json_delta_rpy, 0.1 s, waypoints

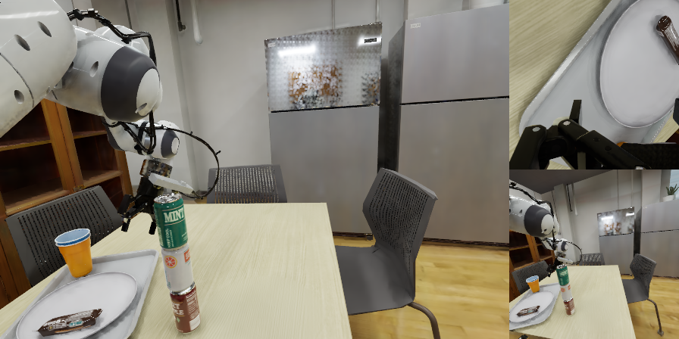R 580 244 140, -47 15 -87, -82 28 50, 86. Camera -16 -327 485, 93 30 -24, 28 -96 -8

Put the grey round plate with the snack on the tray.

{"arm": {"position": {"x": -8.1, "y": 2.4, "z": 5.7}, "rotation": {"roll": 0.7, "pitch": 2.0, "yaw": -1.2}, "grip": 1.00}}
